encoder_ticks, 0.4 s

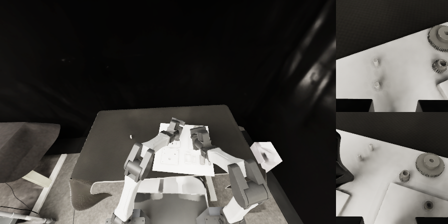R joints 13 97 52 7 0 0, 420 -154 49, 76 17 -62, 22 -98 1, 13. L joints -31 131 97 -8 0 0, 500 -43 24, 64 -37 -67, -50 -87 0, 11. Camera -58 20 865, 70 0 -72, -2 -100 -2
2197,3154,2638,2125,2054,2047,13,1700,3533,3150,1951,2044,2046,11

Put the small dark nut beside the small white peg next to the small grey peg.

2137,3119,2721,2042,2045,2041,0,1701,3534,3157,1946,2044,2046,0
